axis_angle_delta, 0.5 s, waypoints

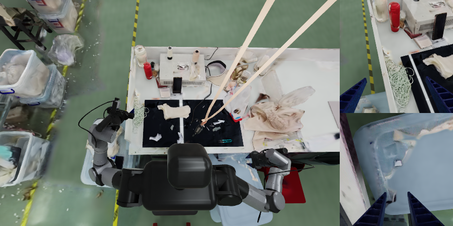R 102 -560 2, 1 11 -99, -100 -2 -1, 38. L 439 323 280, 78 -21 -59, -25 -97 1, 103. Camera 65 49 1215, 34 -2 -94, -1 -100 1

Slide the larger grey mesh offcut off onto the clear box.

right position: 2.3 2.0 2.2; rotation: 0.28 0.05 0.96 3.4; gripper: 4.3
